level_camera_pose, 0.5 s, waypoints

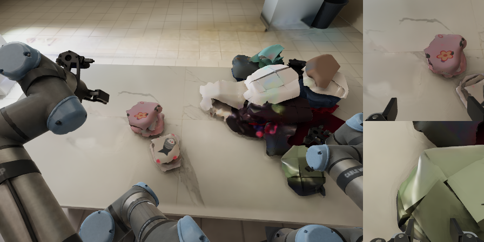R 562 769 350, 0 100 0, 80 0 60, 49. L -318 478 468, 1 87 49, 100 2 -7, 88. Camera 905, -1 79 62, 100 1 0
R640692338500600500580500560049 L420619367501587549600502493088

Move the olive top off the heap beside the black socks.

R640693337500600500580500560065
